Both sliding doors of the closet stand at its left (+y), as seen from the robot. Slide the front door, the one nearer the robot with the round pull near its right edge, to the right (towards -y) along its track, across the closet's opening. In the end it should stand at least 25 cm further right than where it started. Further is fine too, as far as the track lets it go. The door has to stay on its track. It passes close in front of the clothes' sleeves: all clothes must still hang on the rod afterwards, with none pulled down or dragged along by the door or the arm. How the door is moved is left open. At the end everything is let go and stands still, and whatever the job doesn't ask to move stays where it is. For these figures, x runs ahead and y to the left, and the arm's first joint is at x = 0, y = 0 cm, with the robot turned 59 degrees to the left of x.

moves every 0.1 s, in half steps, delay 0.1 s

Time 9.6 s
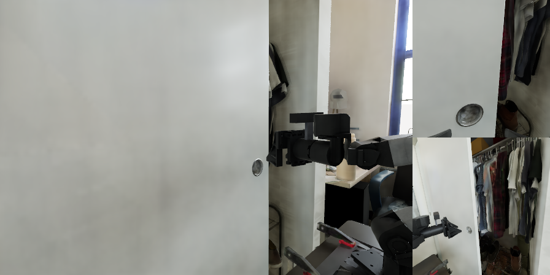C507 R557539410466501594594499534074

R499492502
R500494500
hold
hold
hold
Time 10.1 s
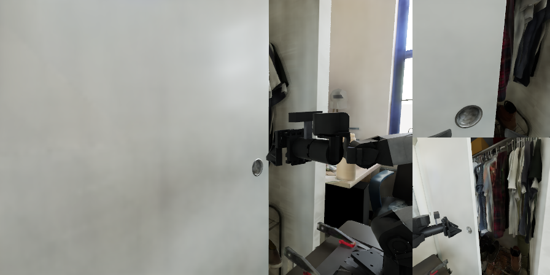C507 R557538411466501594594498534074

hold
hold
hold
hold
hold
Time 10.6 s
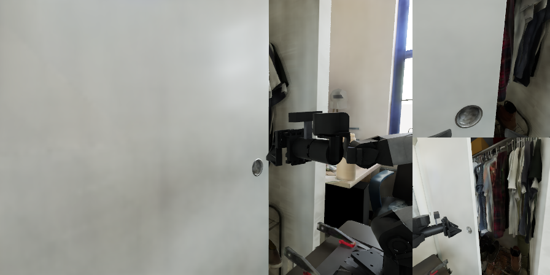C507 R557538411466501594594498534074

hold
hold
hold
hold
hold
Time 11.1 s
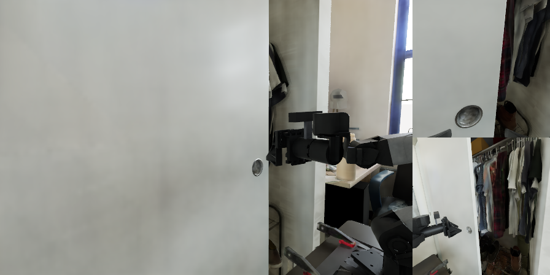C507 R557538411466501594594498534074

done
